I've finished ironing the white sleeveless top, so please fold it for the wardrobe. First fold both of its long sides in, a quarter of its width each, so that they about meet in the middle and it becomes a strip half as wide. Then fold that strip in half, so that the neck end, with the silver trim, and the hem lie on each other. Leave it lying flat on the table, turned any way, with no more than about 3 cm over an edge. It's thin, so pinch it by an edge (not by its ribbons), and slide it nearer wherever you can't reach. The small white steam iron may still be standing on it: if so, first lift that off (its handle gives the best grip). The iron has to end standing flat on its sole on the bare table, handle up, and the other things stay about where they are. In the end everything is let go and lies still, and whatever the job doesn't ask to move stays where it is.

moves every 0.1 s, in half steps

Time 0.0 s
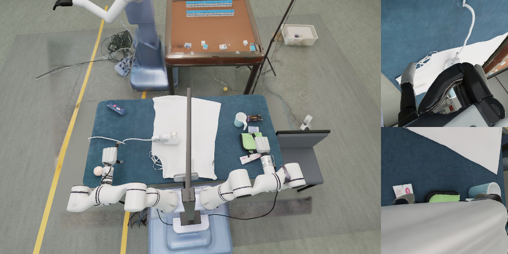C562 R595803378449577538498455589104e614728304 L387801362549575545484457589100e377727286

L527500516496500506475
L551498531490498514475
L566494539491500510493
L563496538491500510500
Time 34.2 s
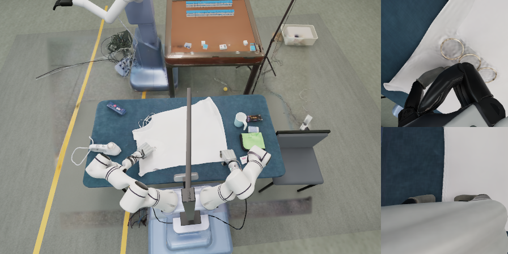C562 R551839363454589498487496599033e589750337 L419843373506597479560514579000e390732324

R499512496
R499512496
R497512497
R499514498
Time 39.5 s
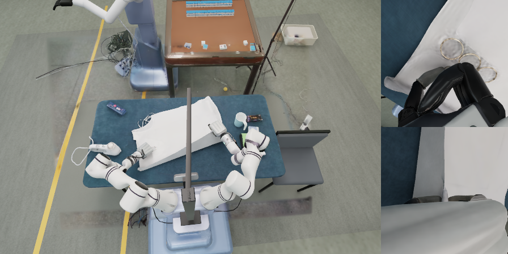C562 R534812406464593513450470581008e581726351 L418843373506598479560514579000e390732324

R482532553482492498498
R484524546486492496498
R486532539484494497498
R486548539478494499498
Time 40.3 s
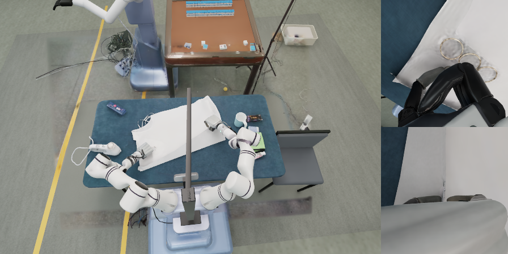C562 R530827419465593487444490582008e572729354 L418843373506598479560514579000e390732324

R495530510491496499498
R497526505494498500498
R497522503496498501498
R498520501
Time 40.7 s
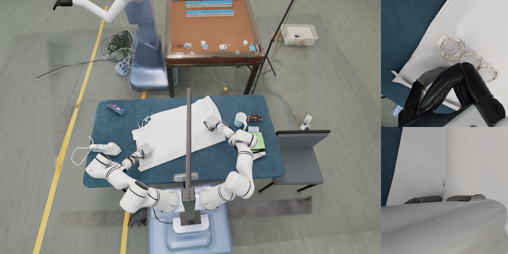C562 R529833421465592482443494582008e569734354 L418843373506597479560514579000e390732324

R498518501496498501498
R498516501
R498516501498498501498
R500516500
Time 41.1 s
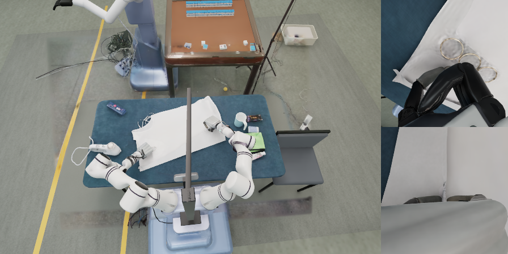C562 R529836421464591480442496582008e568737354 L418843373506597479560514579000e390732324

R500514500498498501498
R500506500
hold
hold
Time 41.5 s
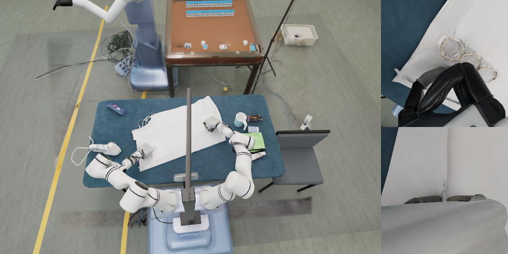C562 R529837421464591478442496581008e567739354 L418843373506597479560514579000e390732324

hold
hold
hold
hold
R504500469500504500498 L496500489500506500500
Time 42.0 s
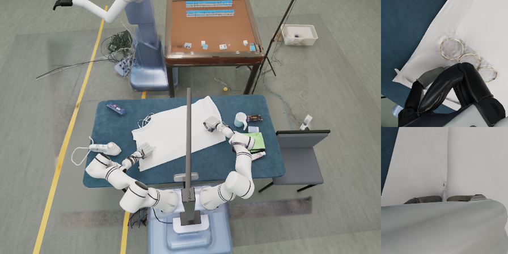C562 R529837420465591479442496581008e568739353 L419843372506597479561514578000e390732323

R507504439500510500498 L494502475500510500500
R501506447496512506498 L489504479500508500500
R499502448496510506498 L488504477500508500500
R500500439501510502498 L490502470501512502500
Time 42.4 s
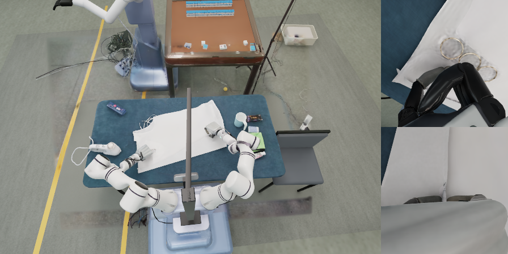C562 R531838411464591481446496584008e573736353 L418843369505598479565513575000e389732322

R499504448497510503498 L492502475498508501500
R498504446497510505498 L492502475498508501500
R500500437501510502498 L492502471498510501500
R498504446499510503498 L494502475498508501500
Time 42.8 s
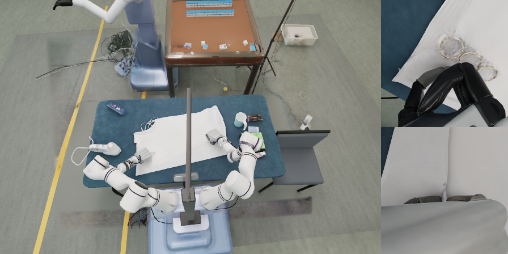C562 R532839397462591483453497588008e577736351 L416843363503598478571513570000e388732321

R499500448499510503498 L494502477500510500500
R501502434499510503498 L495502472500512500500
R498506446497508503498 L496504476498508501500
R498504446499508503498 L496504476498508501500
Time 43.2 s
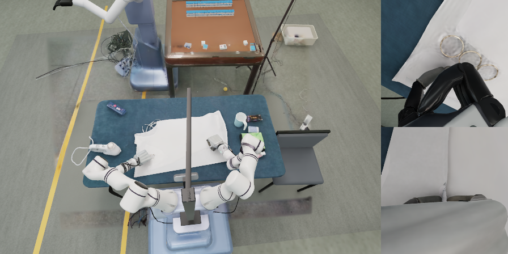C562 R533840386461591486458496591008e579739349 L416843359502598479575513565000e388732320

R499502435501510502498 L496504470500510500500
R495508442499508503498 L497504473498508501500
R495506449498508501498 L498504475498508501500
R497502446498508501498 L500502475498510501500
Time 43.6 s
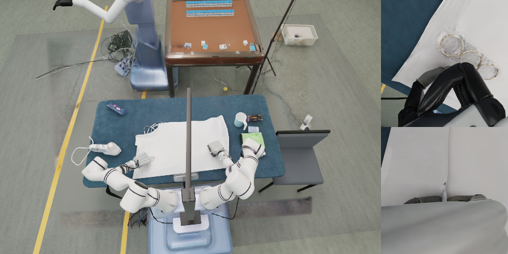C562 R533841375461591489464496593008e581745346 L415843355500598479579513560000e387732320

R495506442499508503498 L500502475497510499500
R493504467e509524482 L500502481497506499500
R493502473499502503498 L499502485500504500500
R495500472499504503498 L501502485500506500500
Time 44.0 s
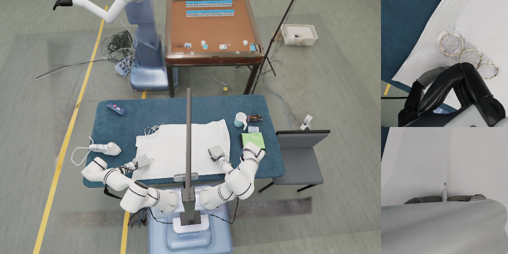C562 R533842369460591490467496594008e582750343 L415843353499598479581513557000e387732319

R494502470 L501502485
R494504475 L502502489498504501500
R495504479498502501498 L502502489
R495504479 L504502488497504499500
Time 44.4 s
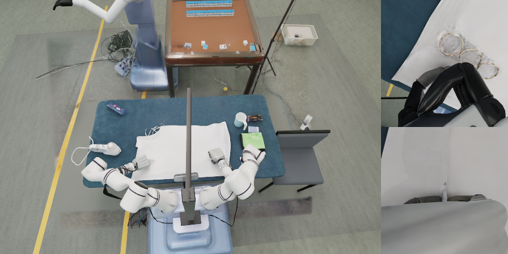C562 R533842365460591491470496595008e582753340 L414843351498598479582513555000e387732319

R495504479 L504502488
R495502479498502501498 L502502489500504500500
R495502480 L502502489
R495504485 L503504490
